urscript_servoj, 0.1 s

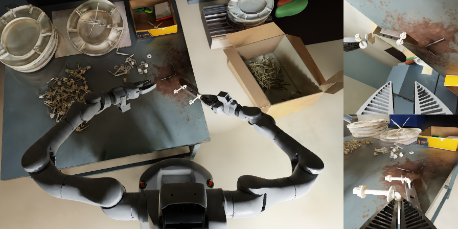R joints -13 -76 -68 -104 64 -4 19, 572 -145 113, 54 68 -50, 76 -65 -7, 5. L joints -34 80 105 -109 86 -15 18, 598 131 241, 52 -72 -46, 63 69 -36, 36. Camera 4 30 1389, 34 0 -94, -2 -100 0
servoj([-0.2185, -1.3287, -1.1897, -1.8091, 1.1186, -0.0704, 0.3393]) # right
rq_move(244) # right
servoj([-0.6006, 1.4030, 1.8295, -1.9059, 1.5003, -0.2597, 0.3214]) # left
rq_move(179) # left

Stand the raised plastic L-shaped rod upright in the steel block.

servoj([-0.2238, -1.3588, -1.1937, -1.8215, 1.0944, -0.0699, 0.3463]) # right
rq_move(255) # right
rq_move(176) # left
